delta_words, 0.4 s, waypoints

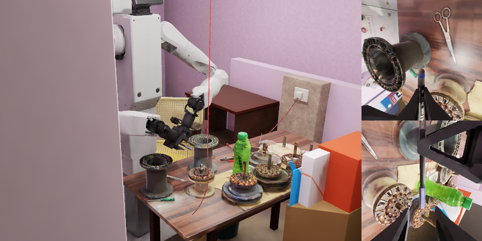R 16 739 1684, 60 65 47, 50 -76 41, 36. L -9 758 1767, -40 86 -31, 67 50 55, 8. Camera 970, 0 34 94, 100 0 0

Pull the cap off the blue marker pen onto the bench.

R right 16 down 20 away 19 tipaway 1 open 1 L right 0 tipaway 0 close 8
